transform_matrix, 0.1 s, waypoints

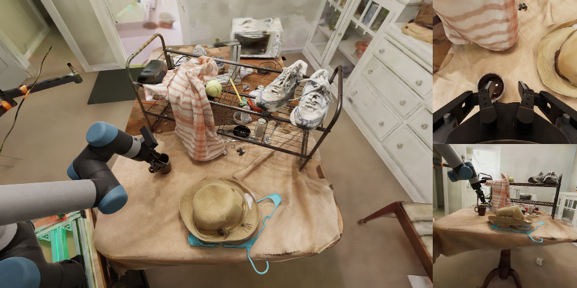R 462 226 142, 44 2 -90, 5 -100 1, 50. Camera 456 -267 849, 29 51 -81, 87 -49 -1
matrix: 0.897 0.050 0.438 0.462 0.048 -0.999 0.017 0.226 0.439 0.006 -0.899 0.142; gripper: 0.050

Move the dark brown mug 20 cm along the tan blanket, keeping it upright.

matrix: 0.898 0.050 0.437 0.467 0.046 -0.999 0.021 0.230 0.438 0.001 -0.899 0.109; gripper: 0.037
